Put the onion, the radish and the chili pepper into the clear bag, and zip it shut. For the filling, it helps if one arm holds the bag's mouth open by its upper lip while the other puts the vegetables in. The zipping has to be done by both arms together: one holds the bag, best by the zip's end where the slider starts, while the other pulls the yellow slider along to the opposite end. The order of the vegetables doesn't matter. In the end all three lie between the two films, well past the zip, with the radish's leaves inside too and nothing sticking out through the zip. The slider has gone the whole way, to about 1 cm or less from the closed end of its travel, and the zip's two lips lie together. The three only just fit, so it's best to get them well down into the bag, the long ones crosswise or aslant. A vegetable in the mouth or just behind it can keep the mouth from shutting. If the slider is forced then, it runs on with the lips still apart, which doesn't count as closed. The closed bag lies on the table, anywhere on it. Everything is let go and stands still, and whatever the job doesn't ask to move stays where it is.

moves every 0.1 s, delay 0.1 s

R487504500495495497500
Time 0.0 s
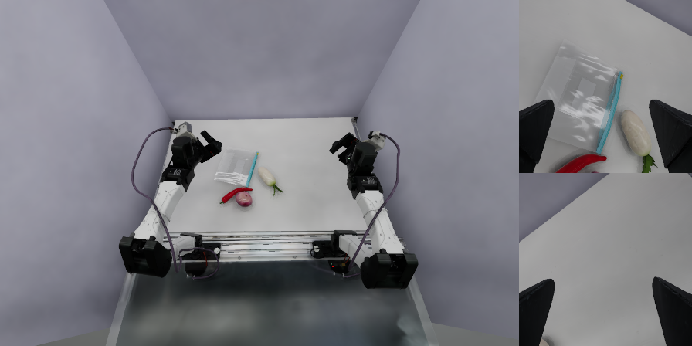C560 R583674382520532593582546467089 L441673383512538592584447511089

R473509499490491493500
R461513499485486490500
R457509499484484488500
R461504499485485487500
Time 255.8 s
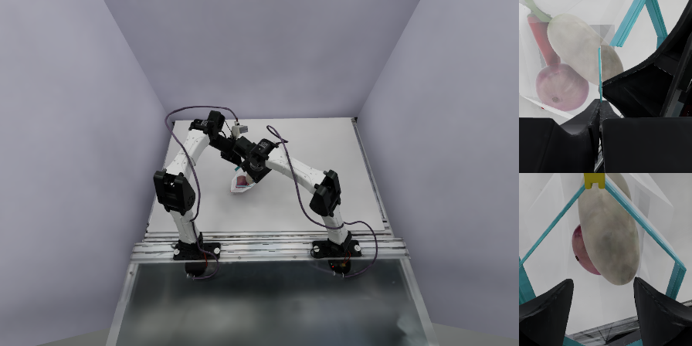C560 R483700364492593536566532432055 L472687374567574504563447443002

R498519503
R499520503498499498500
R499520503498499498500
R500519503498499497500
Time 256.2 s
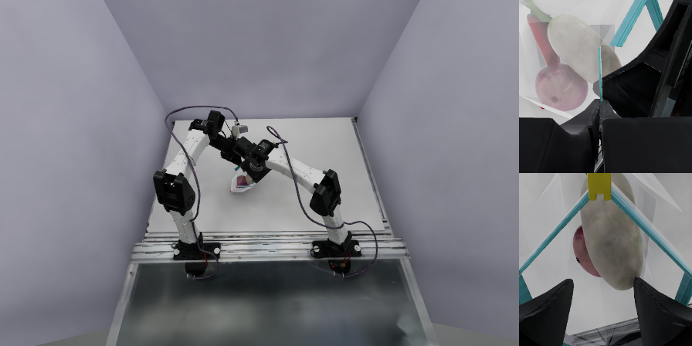C560 R483701365491593536566533432055 L472687374567574504563447443002

R501516503499499497500
R502515504499500497500 L499502500
R502515504499500497500 L499502500
R502515504499500497500 L499502500
R502514504499500497500 L499502500
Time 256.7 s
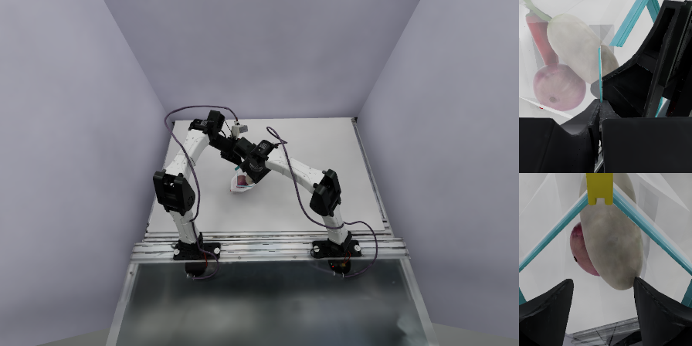C560 R482702365490593535566532433055 L472687374567574505563447443002

R502514504499500496500 L499502500
R503514504499500496500 L499502500
R503514504499501496500 L499502500
R503513504499501496500 L499502500
R503513504499501496500 L500502499
R503513504499501496500 L500502499
R503513504499501496500 L500502499
R503513504499501496500 L499502500
R503513504499501496500 L499502500
R503512504500501496500 L499502500
R503512504500501496500 L499502500
R503504501499501496500 L499502500
R503496498499501496500 L500502499
R503488495499501496494 L500502499
R503480492500501497494 L500502499
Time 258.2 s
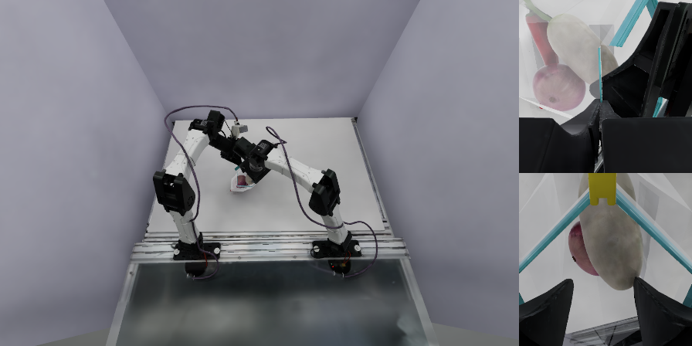C560 R482702364491594534567531433055 L472687374567574505563447443002

R504467487501501498479 L499502500
R505455484502501500483
R506449479502500502473
R507452473502500503484 L501500498
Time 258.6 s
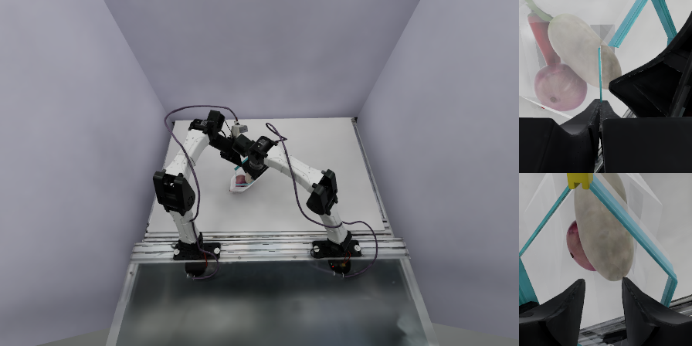C560 R483697364493594534568529433032 L472687374566575505563448442002

R512462467504496509485 L503498498503503502499
R516462465508493516495 L505496499508506505499
R518460464512491524493 L506494499512509508499
R509455468515488531500 L506492501516511511499
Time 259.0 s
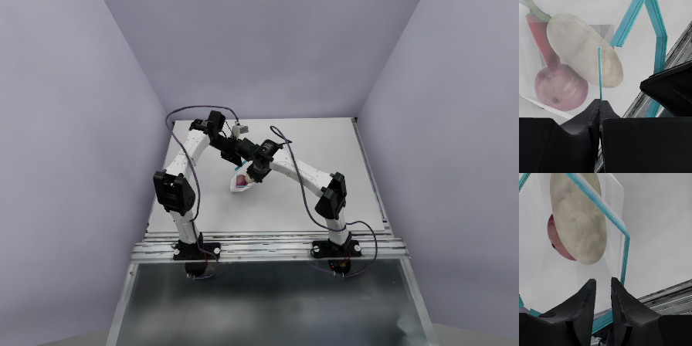C560 R489695356492594534569530434015 L473687373565576504562449441002

R503468472514486532494 L502491505519512513499
R495480478514484532500 L501489506520511512499
R488495488514485532500 L503486504519511510499
R484503495514485532500 L504485502518511510499
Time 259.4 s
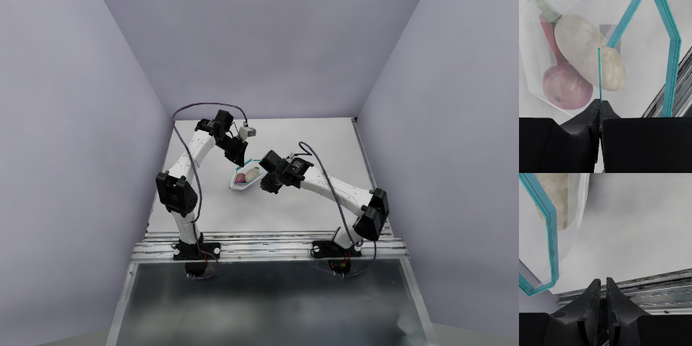C560 R498695346470587539568549445007 L475687374557582508560465428002

R481497500513488528500 L503483503516508507499
R478496503514488528500 L502481504516508506499
R476494505515487529500 L502480503516508506499
R479496504515488528500 L503480504515507505499
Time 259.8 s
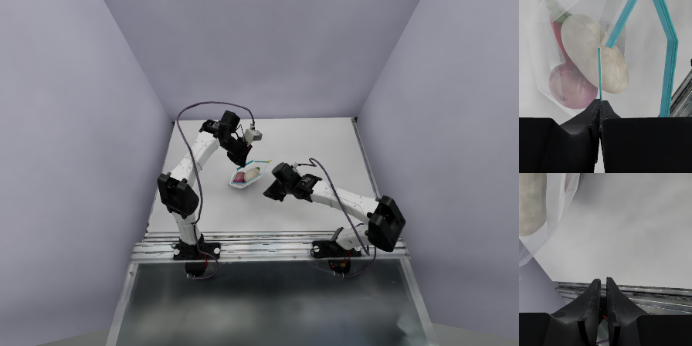C560 R499707344453579541563562453007 L476687373550586511555479419002

R480499505515488528500 L505479503516508506499
R478497507516487530500 L505479504517508505499
R477493507516487529500 L504479504516508505499
R478495513516486529493 L503480505513505502499
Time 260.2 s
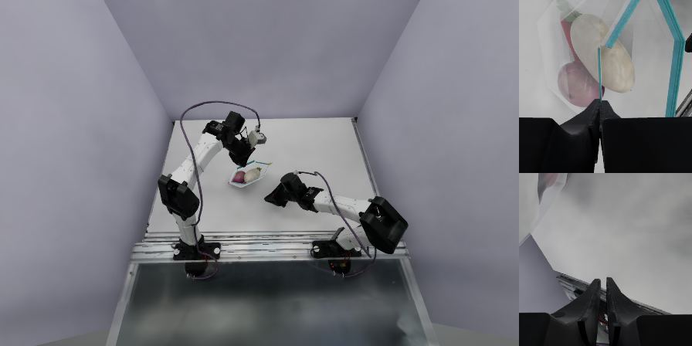C560 R500720344439568541555573460007 L478686373545588515549490413002

R478492517517485530493 L502482505510503500499
R478481516516487527500 L502483506508501499499
R479476518517487526500 L503483505507501498499
R477467520519486526500 L503483504507500498499
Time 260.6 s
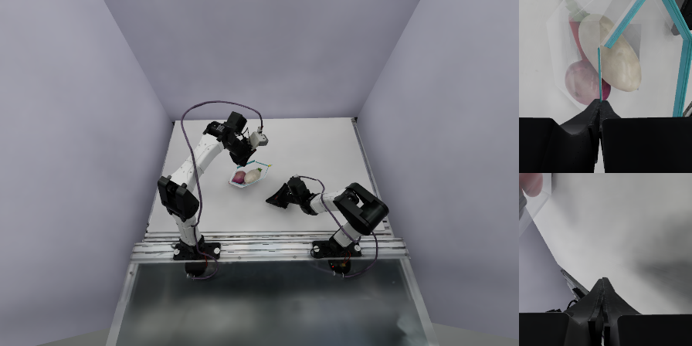C560 R501731348428557540546582465000 L478685373543589518546496411002

R479471520518486525500 L503484503506500498499
R484473514514489520500 L503488502505500498499
R484469511514489518500 L503492502503500498499
R483467510515489517500 L502498502
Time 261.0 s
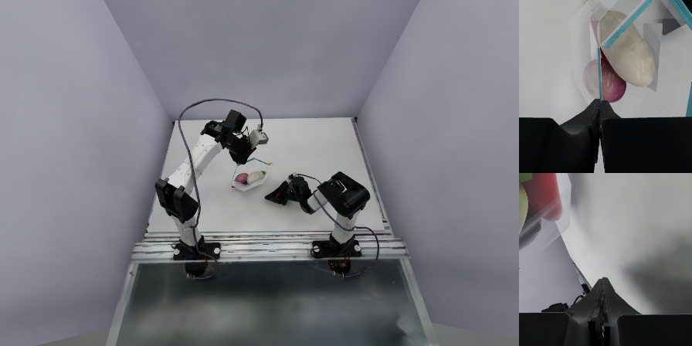C560 R500733353419544539536589472000 L478681374544587523546500411002

R484472510513489516500 L501502502
R486476512512491514500 L501503501
R486473513512491514500 L501503501
R484471514513491514500 L500503501
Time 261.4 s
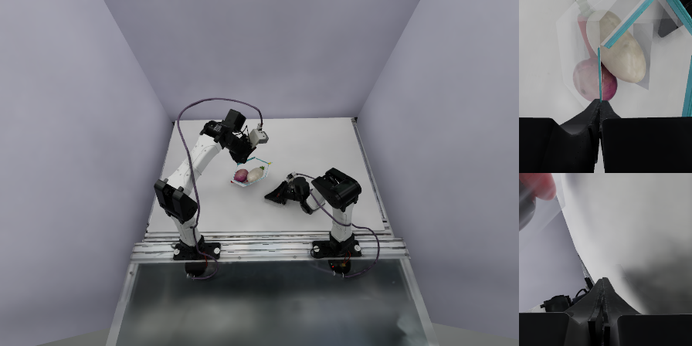C560 R499734354415538537530592476000 L478680374545586524546501411002

R485472513513491514500 L500503500
R486474511511492512500 L500503500
R487473508510493511500 L500503500
R487472506509494509500 L500503500
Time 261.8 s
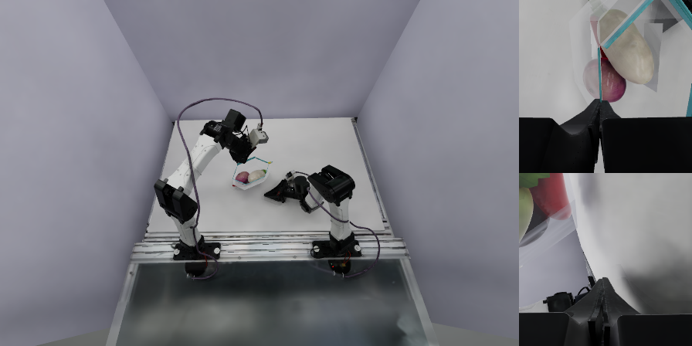C560 R499734356412531536526595481000 L478680374545586524546501411002

R487473505508494508500 L500503500
R487474505508495508500 L500503500
R488475505507495508500 L500503500
R489477505507496507500 L500503500
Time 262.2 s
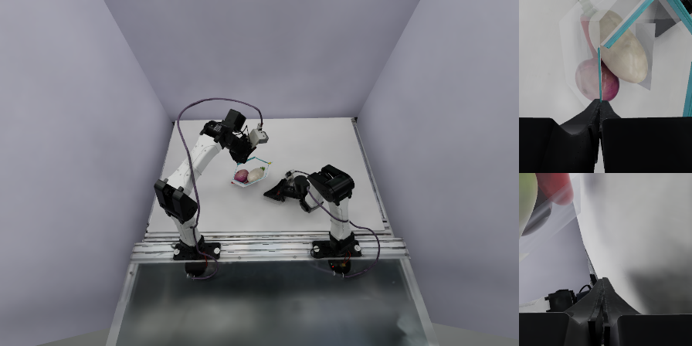C560 R498732357411528535523596484000 L478680374545586524546501411002

R494485503504497505500 L500503500
R497492500501498502500 L500503500
R499496499 L500503500
L500503500
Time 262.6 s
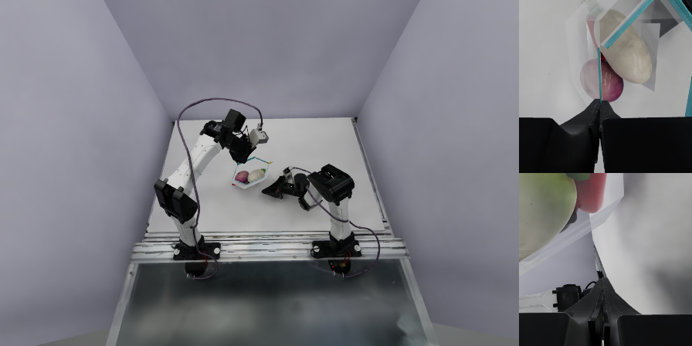C560 R496728358408521533519598490000 L478680374545586524546501411002

L501503500
L501502499
hold
hold
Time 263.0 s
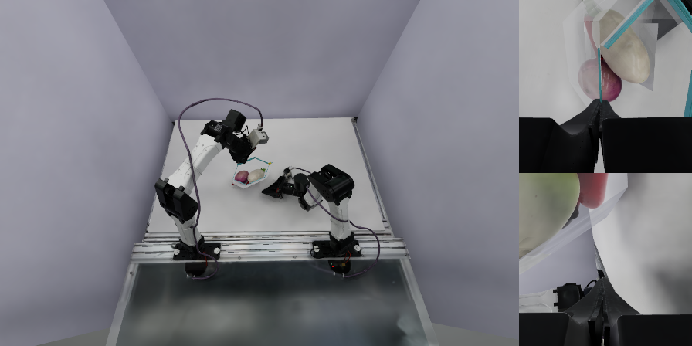C560 R496728358408521533519598489000 L478680374544587523546501411002

hold
hold
hold
hold
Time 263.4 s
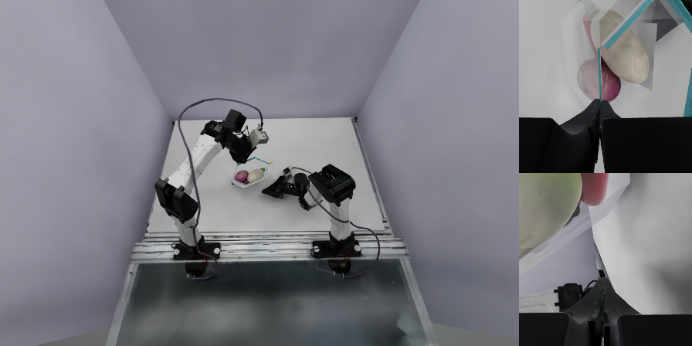C560 R496728358408522533519598489000 L478680374544587523546501411002

hold
hold
hold
hold
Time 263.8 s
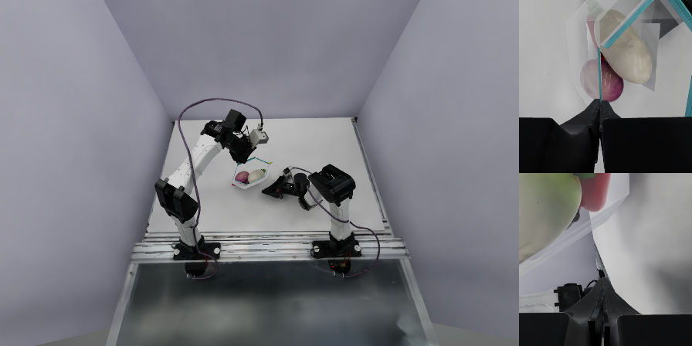C560 R496728358408522533519597489000 L479680374544587523546501411002

hold
hold
hold
hold
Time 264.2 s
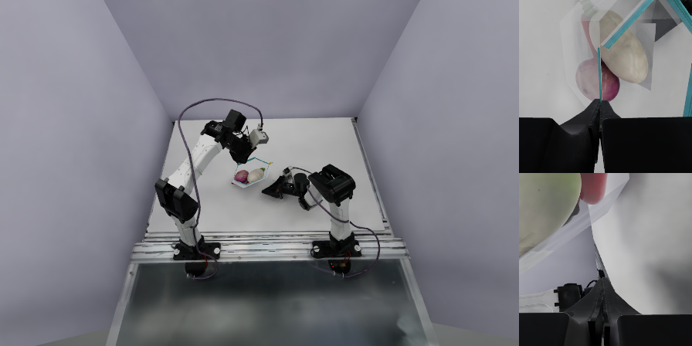C560 R496728358408522533519597489000 L479681374544587523546500411002

hold
hold
hold
hold
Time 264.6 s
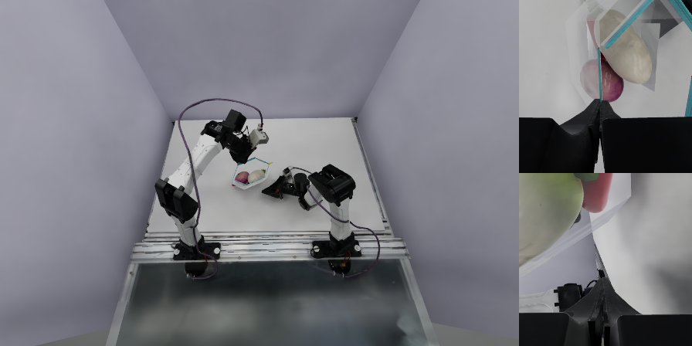C560 R496728358408522533519597489000 L479681374544587523545500411002

hold
hold
hold
hold
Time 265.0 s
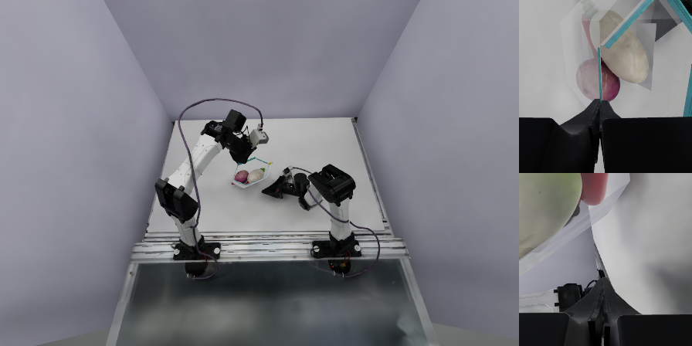C560 R496728358408522533519597489000 L479681374544587523546500411002

hold
hold
hold
hold
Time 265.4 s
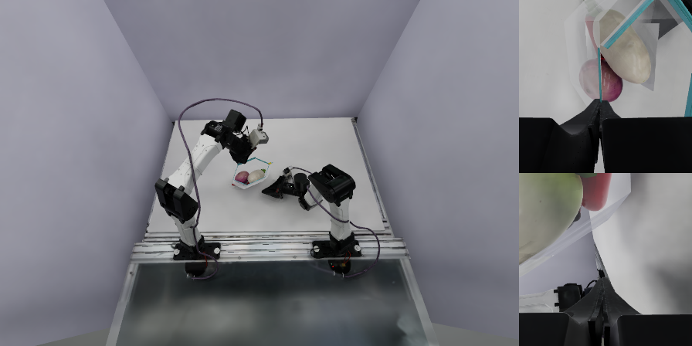C560 R496728358408522533519597489000 L479681374544587523546500411002

hold
hold
hold
hold
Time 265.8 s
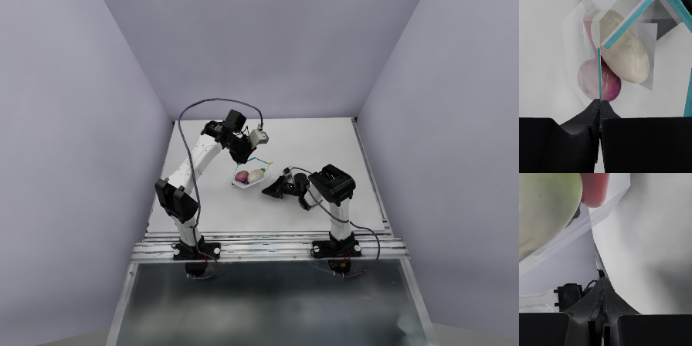C560 R496728358408522533519597489000 L479681374544587523546500411002

hold
hold
hold
hold
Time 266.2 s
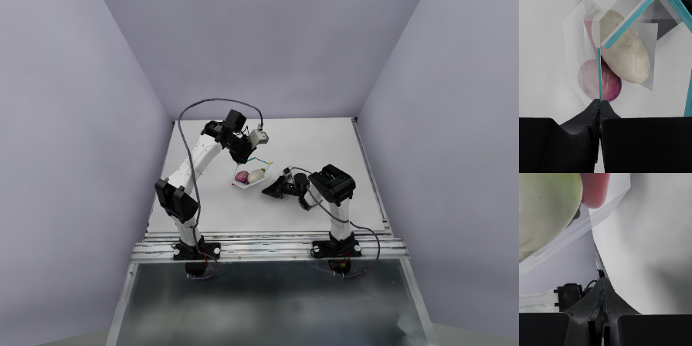C560 R496728358408522533519597489000 L479681374544587523546500411002

hold
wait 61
R494501506501500501500
R488501512501500502500
R483502517501500503500 L500500500501500501499
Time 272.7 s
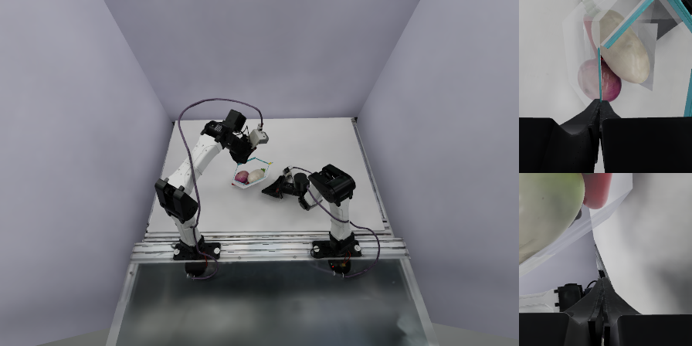C560 R495727359408521533518598490000 L479681374544587523546500411002

R482507516
R483511514497499501500 L500501500503500502499
R484510514497498501500 L500501500505500503499
R485511516497497501500 L501502500506500503499
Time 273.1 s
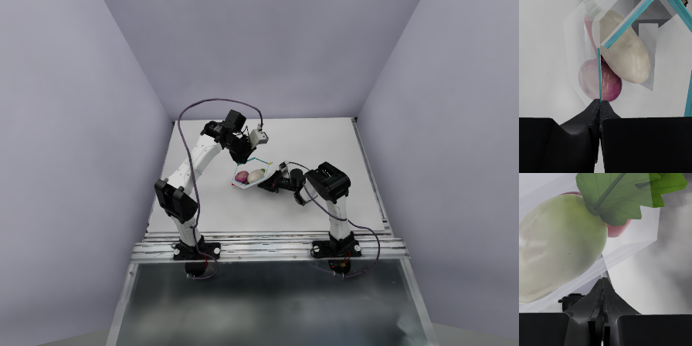C560 R490725366407516534515599494000 L478681374544587523546501411002

R487513515495496500500 L502501501507500503499
R487515516494494499500 L502502502508500504499
R488516515494492499500 L502503503509500504499
R489516517494490499500 L503505503510500505499
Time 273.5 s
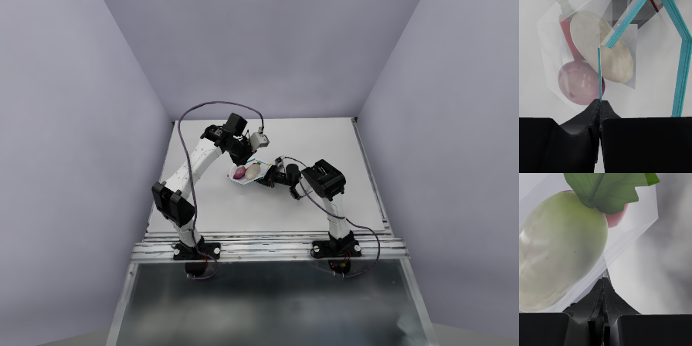C560 R485724374406512533512599497000 L478681372542587527545507411002

R490517517493489499500 L503505503511499505499
R491518517493487498500 L504507503511499504499
R491517515493485497500 L503509503511499504499
R492518513493484496500 L503511503510499504499
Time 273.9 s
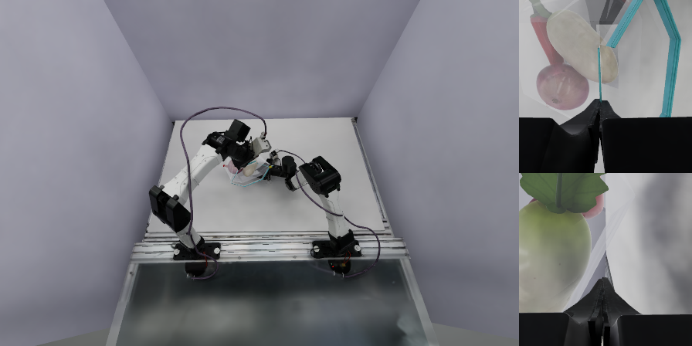C560 R481724382404510525510599498000 L479683371539586534543515411002

R493519510494483496500 L504512504511499504499
R497520503494487496500 L505509505508498503499
R498521501493487496500 L505509505509498503499
R498521499493487496500 L505509505508498503499
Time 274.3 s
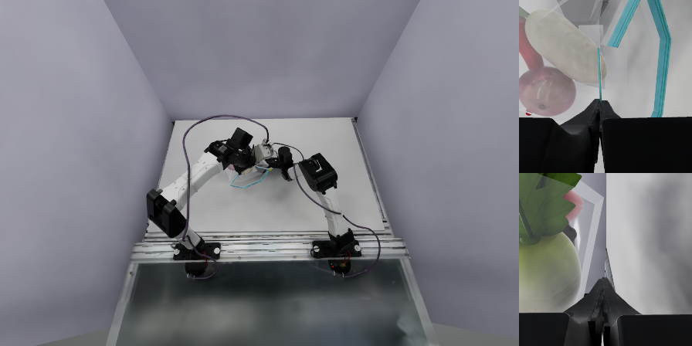C560 R478724388402511514511599499000 L479687369536585540542523413002

R497518501495488497500 L504509504508499502499
R498516500496489497500 L504509504507499502499
R500517498496489497500 L505508505507499502499
R500516499497490497500 L505508504507499502499
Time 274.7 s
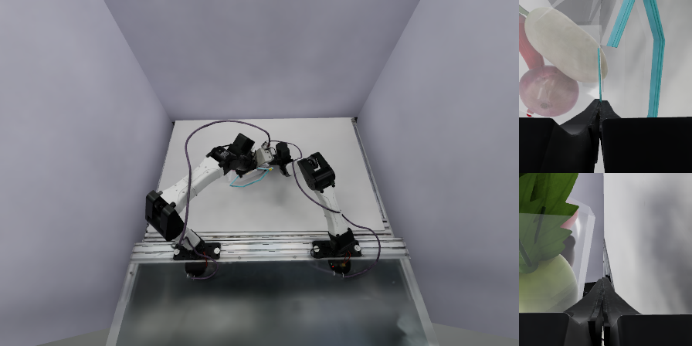C560 R476725391401512506512599499000 L479690369533583544542529414002

R500516499497490497500 L506509503507499502499
R500516498497490497500 L505508503507499502499
R500516498497490498500 L505508503507499502499
R502516496497492498500 L504505504506499501499
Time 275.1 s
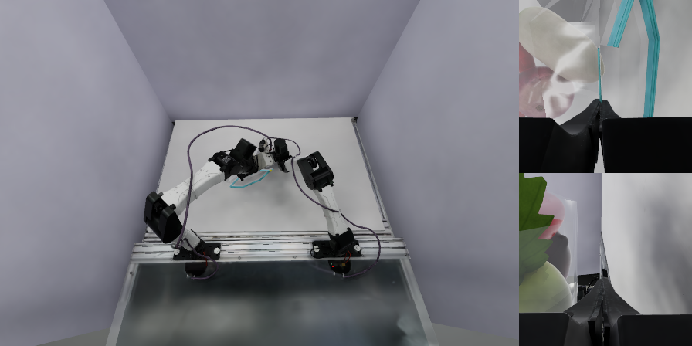C560 R475725393401512500512599502000 L480692368532582548541534415002

R503517494496493498500 L504503505504499501499
R504516492495495498500 L504500505503499500499
R503514493495496498500 L504500505
R503513493496496498500 L504501504
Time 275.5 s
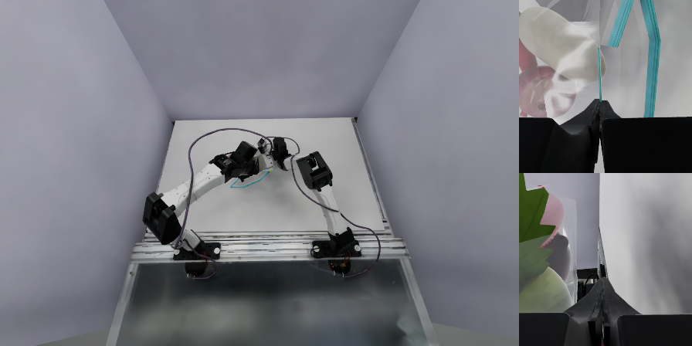C560 R475725393401513496513599503000 L480693368531581550541536417002

R503513494496496498500 L504501504
R502512495496497499500 L504501503
R502509496497498499500 L503502502
R501504498 L502502501
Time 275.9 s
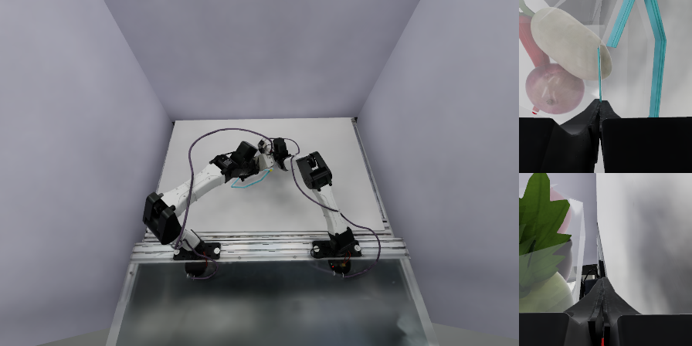C560 R476728392401514494514599500000 L480692368531580552542538417002

L501503501
R500498500 L501503501
R499497500 L501503501
R499497500 L501503501
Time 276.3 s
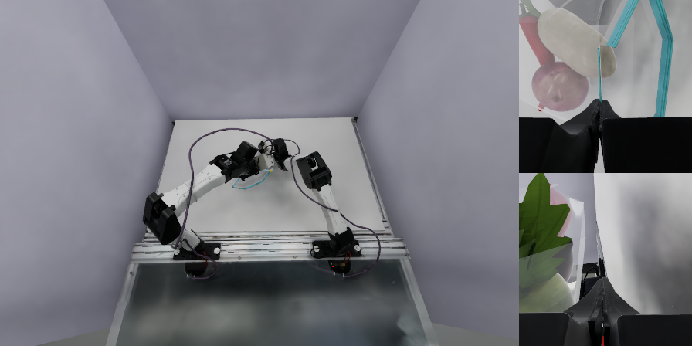C560 R476729392401514493515599498000 L481692369531579552542538418002

R499497500 L501503501
R499497500
R499498500
R499498500
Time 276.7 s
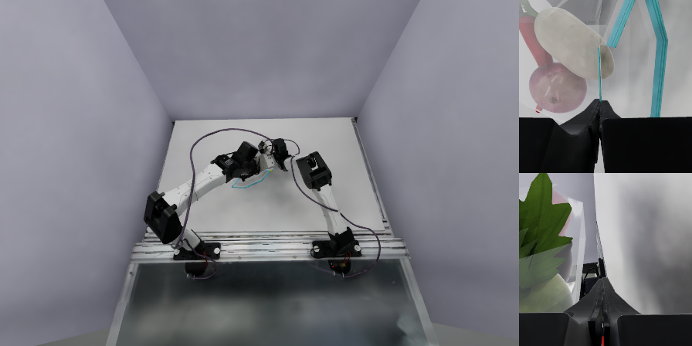C560 R476729392401514493515599498000 L481693369531580552542538417002

R499498500
R499498500
R496497506504497501500 L500508499505500502499
R493497512506493501500 L501517498509500504499
R491498516509490501500 L501529496514500507499
R493505513507489500500 L500529496517500507499
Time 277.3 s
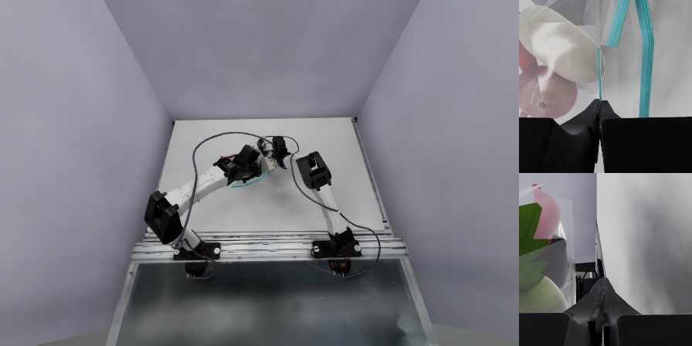C560 R475726395401513491512599506000 L482698368528579554540541418002

R498514503502492498500 L499514501516500504499
R500515499500493498500 L500509503515500502499
R501510498501493499500 L501507505515500502499
R499507500502493500500 L501508504515501503499
